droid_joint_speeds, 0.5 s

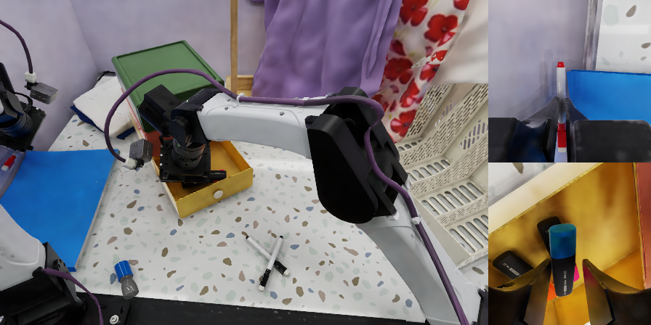R joints 59 140 120 -47 7 -43, 315 140 40, 29 27 -92, 93 13 33, 39. L joints 32 102 57 -3 -6 41, 345 572 60, 50 45 -74, 4 -87 -50, 8. Camera -111 8 568, 66 4 -75, 8 -100 2

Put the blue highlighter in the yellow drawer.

[0.03, -0.23, 0.15, -0.33, 0.00, 0.06, 0.55, 0.00, 0.00, 0.00, 0.00, 0.00, 0.00, 1.00]
